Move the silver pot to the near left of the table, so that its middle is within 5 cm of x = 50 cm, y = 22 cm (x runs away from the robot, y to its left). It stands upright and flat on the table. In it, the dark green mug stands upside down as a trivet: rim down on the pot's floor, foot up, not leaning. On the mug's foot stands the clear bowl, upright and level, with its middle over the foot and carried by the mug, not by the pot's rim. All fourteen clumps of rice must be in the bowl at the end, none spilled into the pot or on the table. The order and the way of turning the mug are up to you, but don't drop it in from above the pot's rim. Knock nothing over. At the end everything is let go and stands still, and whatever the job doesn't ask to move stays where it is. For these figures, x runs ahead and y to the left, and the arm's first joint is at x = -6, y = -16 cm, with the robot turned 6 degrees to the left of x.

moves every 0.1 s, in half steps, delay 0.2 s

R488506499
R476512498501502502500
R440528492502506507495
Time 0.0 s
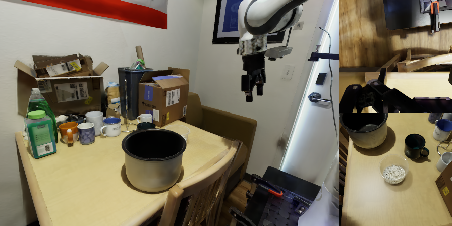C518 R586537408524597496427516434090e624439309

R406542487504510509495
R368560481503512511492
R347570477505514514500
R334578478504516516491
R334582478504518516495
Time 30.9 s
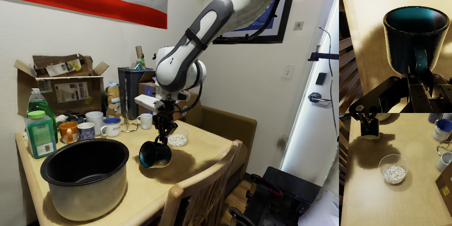C518 R498582400504600504436499577014e573447342

R469504506535504454490
R469510508535502454490
R469518514529502462490
R471522517522502471490
R478518521514502479490
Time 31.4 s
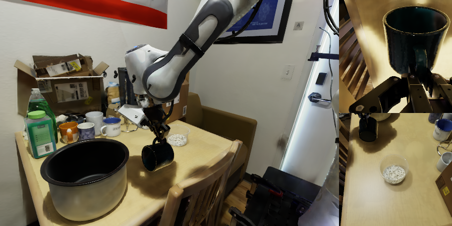C518 R496581396528593524437499577014e566450338

R484516522509500484490
R488516522506500487490
R488516520505500491490
R489512516504500493490
R490508514502500492490
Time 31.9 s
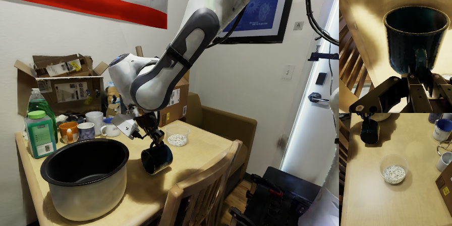C518 R494585397534590529437499578014e559454337

R491508512502498492490
R491508512502498492490
R491508512502498492490
R491508512502498492490
R491508510502498494490
R492508506
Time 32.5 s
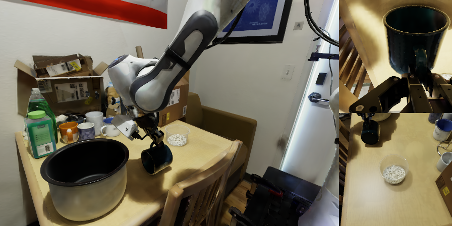C518 R494585398535589530437499578014e558454337

R495508503
R498508499
R499508498
R499508496
R500508494
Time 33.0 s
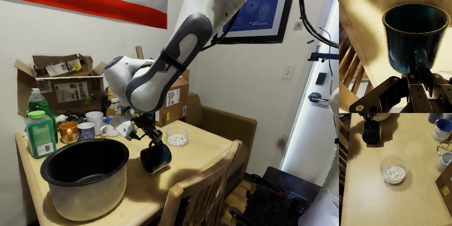C518 R493585399537588531437499578014e557456337

R502508494
R502508494
R502508494
R502508494
R502508494
R501504496
R501498498
R501498498498502501522
R501498498498502501522
R501498498498502501522
R500494500499502502513
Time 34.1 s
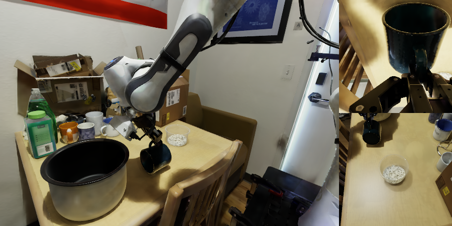C518 R493585399537588531436500577023e556456337

R496488501
R495484503
R495486503
R499486502
R501490502
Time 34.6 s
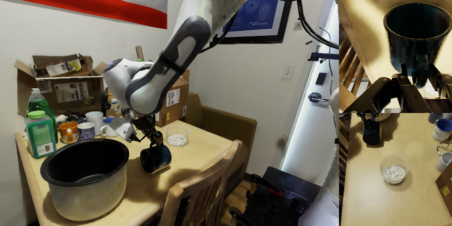C518 R493586399537588530437500577036e556457337

R504492501
R506496500
R506498500
R507502498495500503500
R505502495492500506500
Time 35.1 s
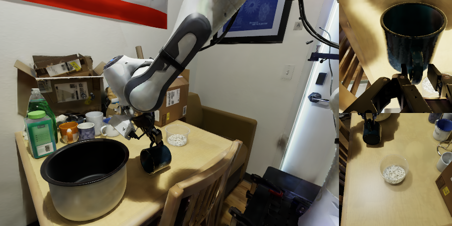C518 R492584400536588530437499578036e557456338

R504504495485498517509
R501504496478498527509
R502504494469498539516
R504502493463498546509
R505498491459496551512
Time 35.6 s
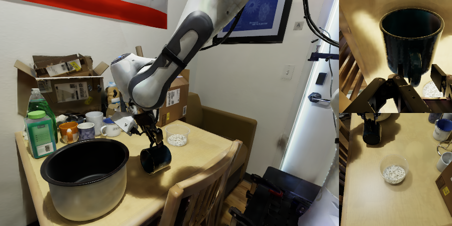C518 R491586400526594521438500578047e560454340

R506498487459496553505
R504498485459496553500
R504498485459496553500
R502500484461496554500
R502502486461498552500
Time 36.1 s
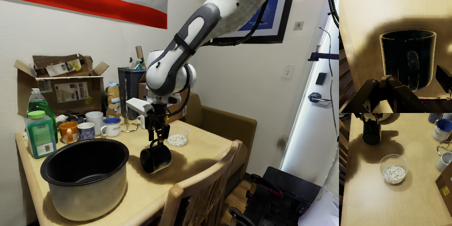C518 R490586399492599493438501578060e570450347

R499502487461498552500
R497504489461498552500
R496506484459496551500
R492510485457496551500
R489516487455496550500
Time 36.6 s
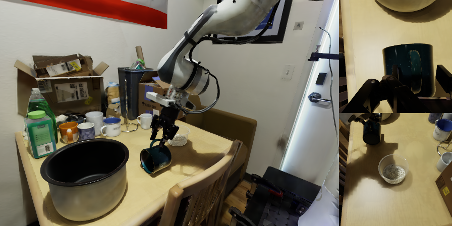C518 R491585398459586470438499579060e577450355

R484518491455496550500
R478518496457496551500
R477520500458496549500
R477520500461496543500
R477520502467498537500
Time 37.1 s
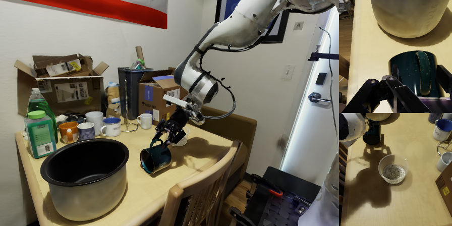C518 R492585396437560451438499578060e580455367

R479516502474498528500
R479512501480498519500
R482508499486498513500
R482506497490498508500
R486504496491498504500
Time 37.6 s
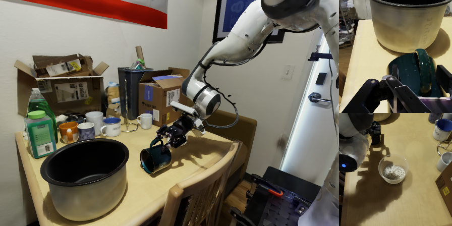C518 R491587397428541444438498578060e581463377

R488504497493498502500
R490506497493498502500
R492508498494498500500
R496508499494498500500
R498506499
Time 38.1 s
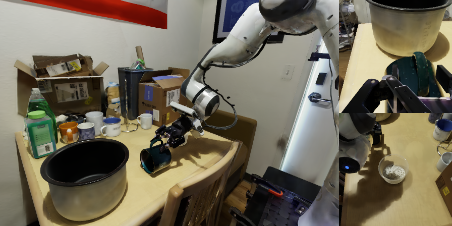C518 R489587396428539443437498578060e581465378

hold
hold
R502498499
R505498497
R505498497
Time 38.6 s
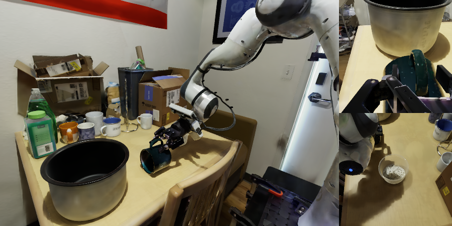C518 R489588397428537442437500578060e581467380

R505498497
R502498499
R502496499
R502496499
R502496501
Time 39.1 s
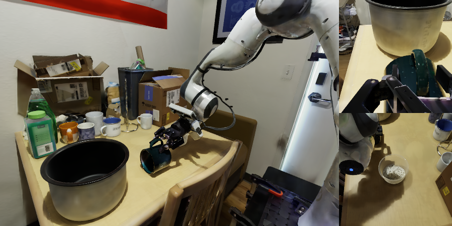C518 R489588396428538441437500577060e581467380

R502496501500500500460
R502496501500500500460
R501496498500500500460
R501500498502500499460
R501506496501500498463
R501510496501500498473
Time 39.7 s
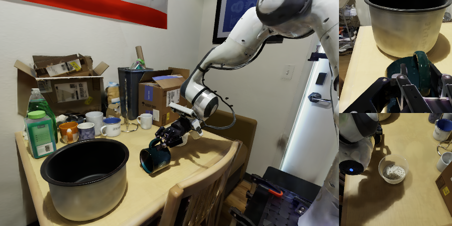C518 R489587397428537441437500577027e581466380

R503512497502502499482
R503512497502502499487
R503512497502502499487
R503512497502502499487
R503512497
R503512497
R503512497
R503512497
R501500496504500495490
R500488494506500491490
R496454491515498481490
R491418487524494473490
